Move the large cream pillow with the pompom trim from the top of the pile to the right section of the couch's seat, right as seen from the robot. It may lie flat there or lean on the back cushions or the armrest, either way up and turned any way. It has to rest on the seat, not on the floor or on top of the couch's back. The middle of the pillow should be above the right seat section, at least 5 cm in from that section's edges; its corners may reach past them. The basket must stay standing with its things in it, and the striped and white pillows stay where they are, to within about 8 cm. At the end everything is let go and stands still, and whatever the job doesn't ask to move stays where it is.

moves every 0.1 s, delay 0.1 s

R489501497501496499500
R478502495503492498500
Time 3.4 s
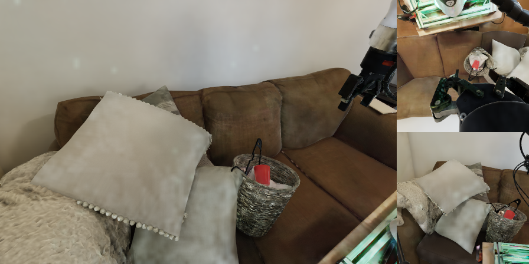C535 R616568384500600505407502464088e687488284

R464503492504487497500
R454504490505484497500
R453504490504484497500
R450503491504483497500
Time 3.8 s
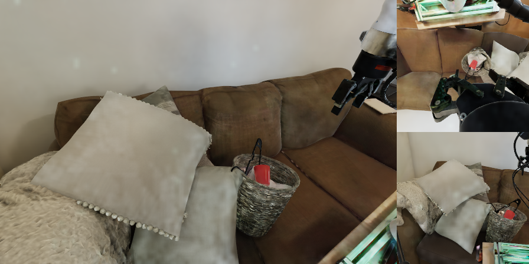C535 R606570381502599511413507452088e686486287

R448502491504483497500
R449502492504483496500
R448502492504482496500
R448502493504481495500
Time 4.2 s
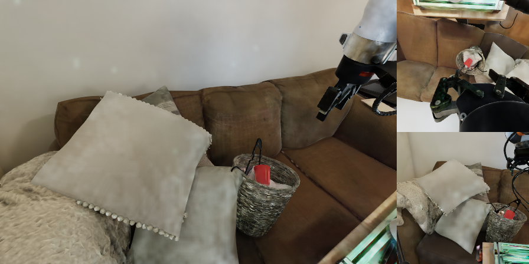C535 R593571377503599516422512439088e683482292

R450502494505482495500
R449502494505481495500
R448502494505481495500
R449502494505482496500
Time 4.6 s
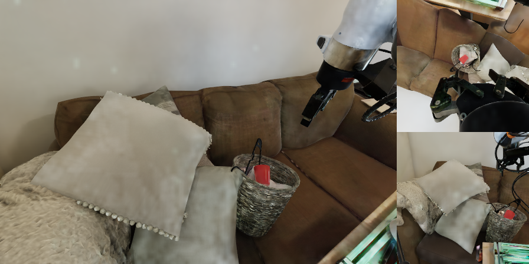C535 R579573373504597522434519427088e676478298

R448502493505482496500
R447502493505481496500
R448502493505481496500
R447504492505481496500
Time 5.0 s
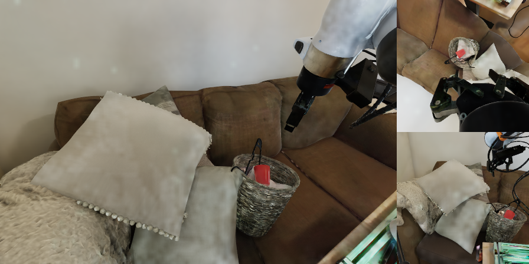C535 R566574370504596528449526418088e668475305

R446505491506482496500
R448506492506482496500
R447508491507483496500
R447509491507484497500
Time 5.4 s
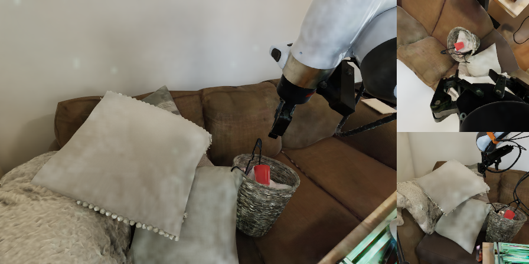C535 R553576366502594535467534412088e660474312

R448510491507486498500
R448513490508486498500
R448515489509486498500
R449516488509486499500
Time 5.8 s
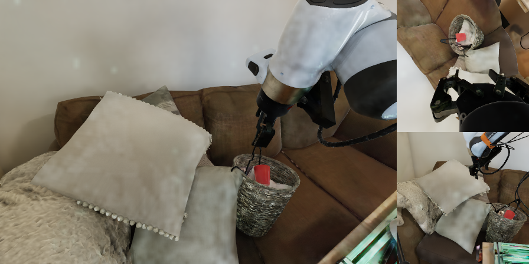C535 R541579363500590543481542411088e651473319

R450519485509487499500
R452520485510488499500
R454521484510489499500
R455524481511490500500
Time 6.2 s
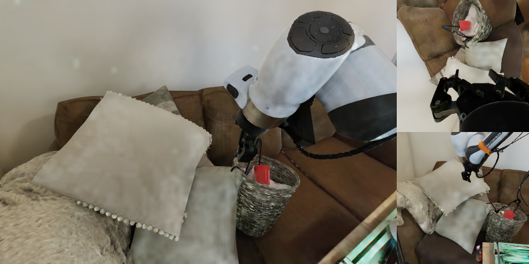C535 R527585358493584554496554416088e639476331

R457527480512490501500
R459528480513491501500
R462531479514492502500
R464533480515492503500
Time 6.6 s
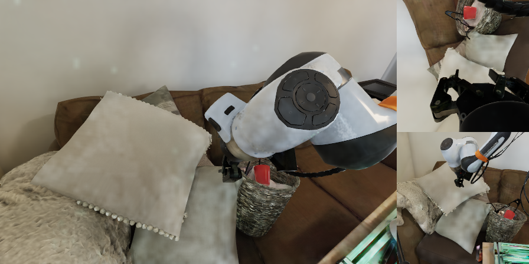C535 R517593352486576563505564424088e626483338

R466533480515493504500
R469535480516494504500
R471535480516495505500
R473534480516495506500
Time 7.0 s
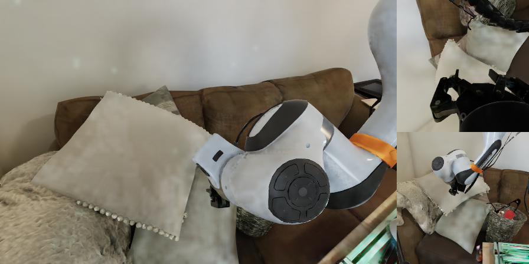C535 R510604346479565573509576435088e613492339

R476536480517496507500
R478537480517497508500
R480537480517497508500
R480538479517497508500
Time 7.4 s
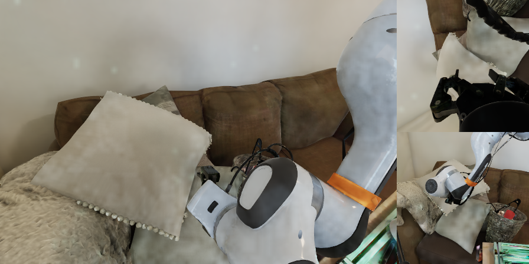C535 R506615340472550582507586449088e600503335

R480538479517497509500
R481537480517498509500
R481538479517498509500
R481538479518498509500
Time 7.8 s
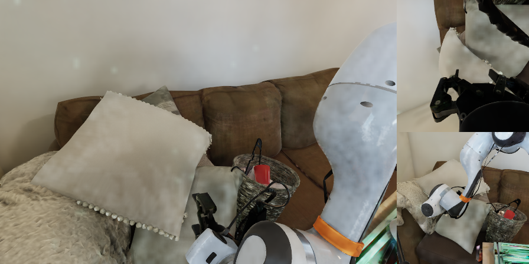C535 R503627334466534588502593465088e591518326

R481537479517497509500
R481537479517497509500
R482534480516498509500
R483529482515498509500
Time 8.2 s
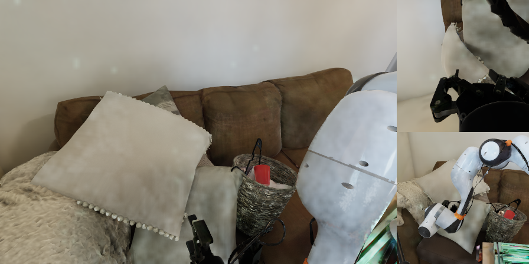C535 R500639328461517591497598480088e585535315

R485524485513499508500
R487515490509499506500
R488510492507499506500
R489507493506499505500
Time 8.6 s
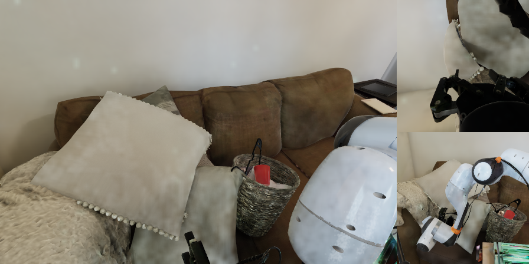C535 R498647324460506591493599490088e584549308

R489505493506499505500
R491505493506499504500
R492505493506499504500
R492505493506498503500
